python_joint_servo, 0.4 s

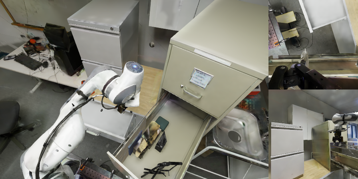R joints -33 -6 11 -86 9 79 87, 479 -142 418, 4 13 -99, 96 -29 0, 82. Camera 96 -345 1110, 58 25 -77, 40 -92 0
arm.servo_j([-0.569, -0.113, 0.191, -1.497, 0.153, 1.376, 1.511])
arm.gripper.move(0.082)

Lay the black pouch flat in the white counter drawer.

arm.servo_j([-0.615, -0.052, 0.130, -1.415, 0.083, 1.328, 1.382])
